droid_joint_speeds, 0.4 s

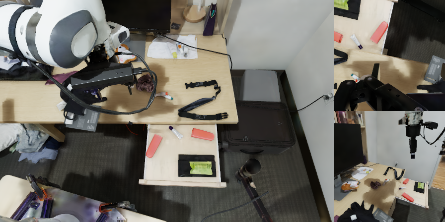R joints -2 -17 -7 -135 -9 114 -29, 423 -91 366, -11 -9 -99, -44 90 -3, 87. Camera 136 -326 928, 43 11 -89, 25 -97 0

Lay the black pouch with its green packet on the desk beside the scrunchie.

[-0.04, 0.13, -0.17, -0.08, -0.04, 0.22, -0.50, 0.00]
